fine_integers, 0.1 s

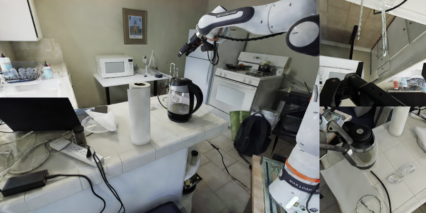R 686 -336 340, 66 -11 -74, 16 99 0, 88. Camera 275 674 468, 45 -79 -42, -86 -50 3
68579,-33563,34010,2007,24036,-735,8780

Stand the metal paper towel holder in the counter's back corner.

done
